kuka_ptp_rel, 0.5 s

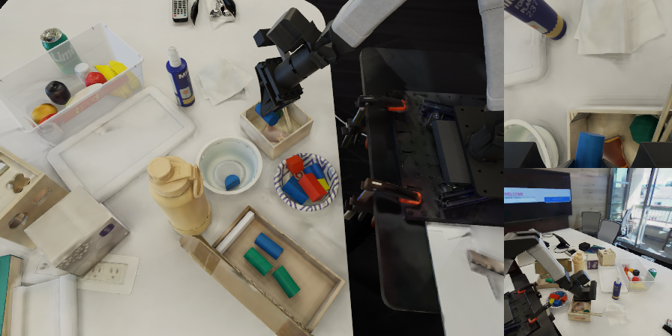R joints -24 125 60 8 -8 33, 411 -130 94, 55 -9 -83, -69 -61 -39, 27. Camera 424 341 723, 3 -45 -89, -100 -7 0

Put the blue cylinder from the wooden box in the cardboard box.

PTP_REL {A1 4.36, A2 -5.70, A3 -5.70, A4 0.33, A5 -4.06, A6 -7.23}
GRIP(0.0)
